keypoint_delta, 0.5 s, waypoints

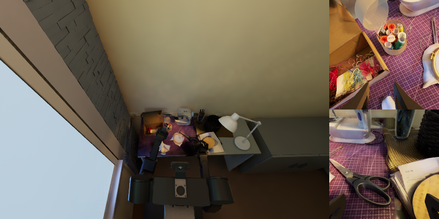R 300 1147 523, 2 37 93, 100 -2 -1, 99. L -29 1085 607, 11 72 69, 89 24 -40, 31. Camera 1216, -1 78 63, 100 2 0

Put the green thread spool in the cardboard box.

R498499500 L558487550495530454498525475
